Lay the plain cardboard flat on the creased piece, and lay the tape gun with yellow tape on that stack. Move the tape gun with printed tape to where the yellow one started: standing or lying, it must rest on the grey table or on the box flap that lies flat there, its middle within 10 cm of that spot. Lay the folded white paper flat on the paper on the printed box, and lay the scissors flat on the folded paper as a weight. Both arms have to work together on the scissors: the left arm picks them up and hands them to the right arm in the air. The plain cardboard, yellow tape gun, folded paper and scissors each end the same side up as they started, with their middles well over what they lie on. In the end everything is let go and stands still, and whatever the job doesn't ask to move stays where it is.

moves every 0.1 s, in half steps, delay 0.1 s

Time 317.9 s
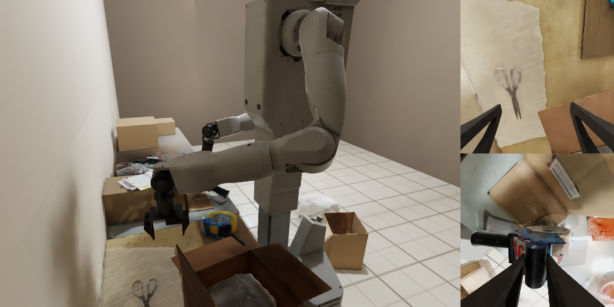C519 R465650596482597486411490544029e579576622 L449639441499599510598499519090e556564431 E500564

R501516498
R503518499
R500500500
R500500500500500500490
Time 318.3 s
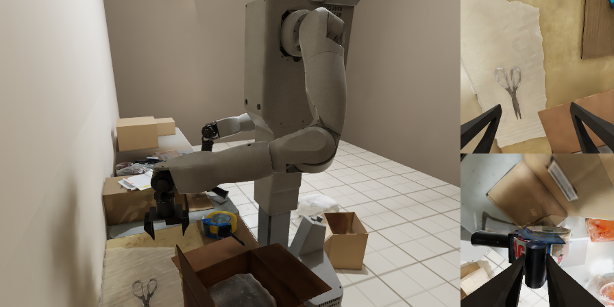C519 R464650596481597486411489544029e579576622 L449639441499599510598499519090e556564431 E500564

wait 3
R503500499500500500518
R503500499500500500518
R502500501500500500516
R506506502
R506508502
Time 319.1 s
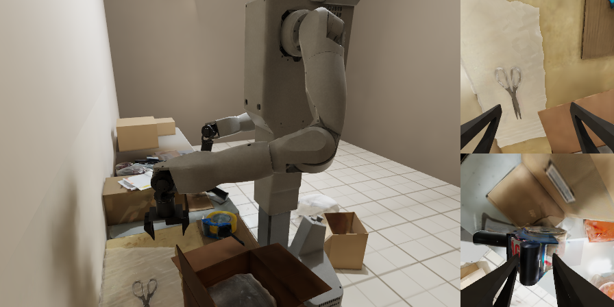C519 R463649595480597486411488544045e579576622 L449639441499599510598499519090e556564431 E500564

R504504501
R501504503
R502474501
R502442501
R498420499
R499420504
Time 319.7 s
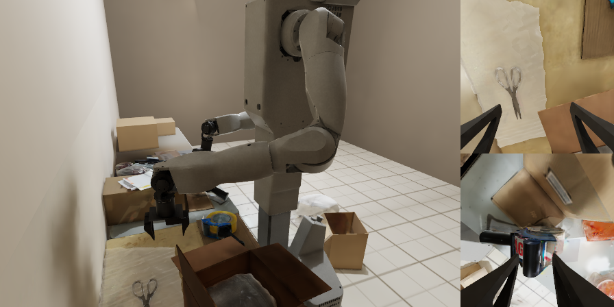C519 R463642595481597485411489544045e579576623 L449639441499599510598499519090e556564431 E500564

R500454506
R500484504e502500494
R504502501e502502488
R504502500
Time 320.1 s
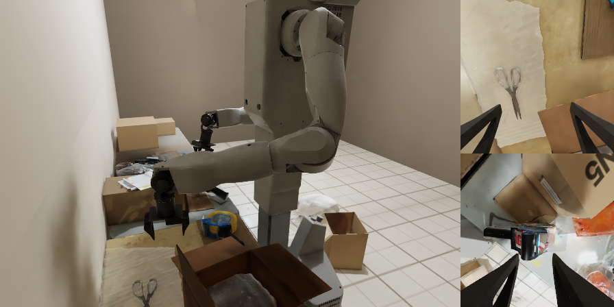C519 R462634596479597486411487544045e579575626 L449639441499599510598499519090e556564431 E500564

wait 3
B504505500
B508508500
B511512500
B513514500
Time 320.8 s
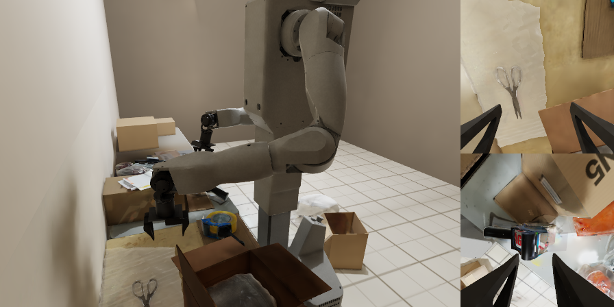C519 R462634595480597486411488544045e579575624 L449639440499599510598499519090e555564430 E500564

B514514500
B514514500
B514514500
B514514500
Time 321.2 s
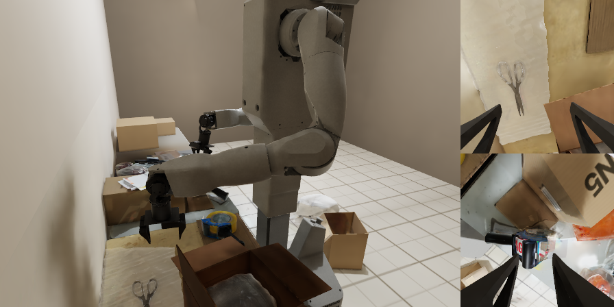C519 R460634591480597486411488544045e577575620 L447639435499599510598499519090e554564426 E500564

B514514500
B514514500
B514514500
B513514500
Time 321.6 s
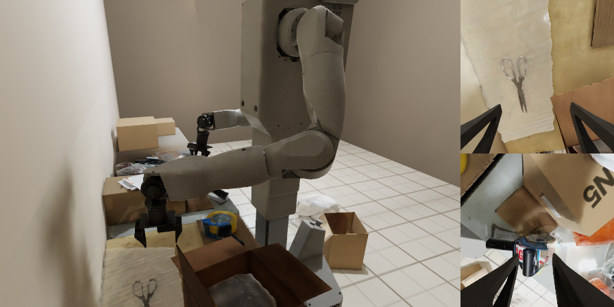C519 R458634586480597486411488544045e575575615 L444639431499599510598499519090e551564421 E500564

B513514500
B510511500
B507507500
B504504500
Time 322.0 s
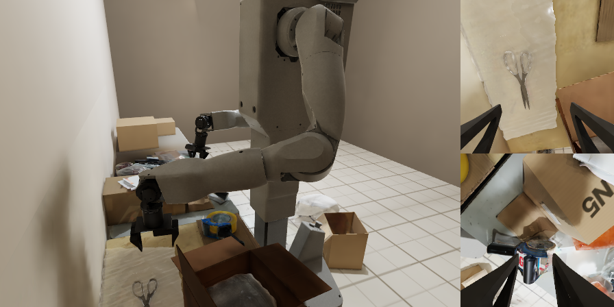C519 R457634582480597486411488544045e574575611 L443639427499599510598499519090e550564417 E500564

hold
hold
hold
R489496479492494499500 L497502492498498499460
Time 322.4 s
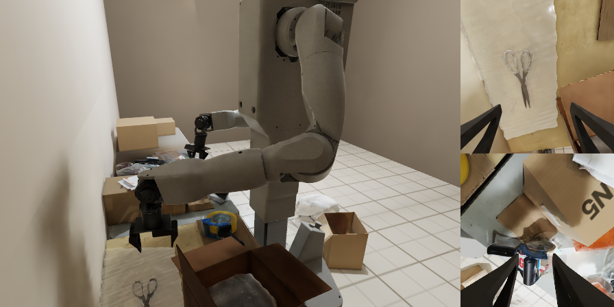C519 R456634582480597486411488544045e573575610 L442639426499599510598499519090e549563417 E500564

R477494459484488498500 L491502484496496500460
R466492442477482498500 L486502475492494499469
R454486435476480502500 L483502472490492498489
R460488453482486502500 L484502479494496500500
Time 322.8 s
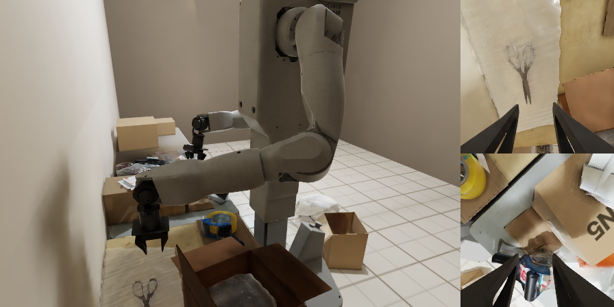C519 R454634573484595472407495536045e569578609 L441640422499600506598499522044e548563417 E500564

R462488454482486502500 L483504477492494499500
R462488443477480500500 L482510468490492498500
R467490451481484499500 L484508475492494499500
R460488453482486502500 L483514477492494499500
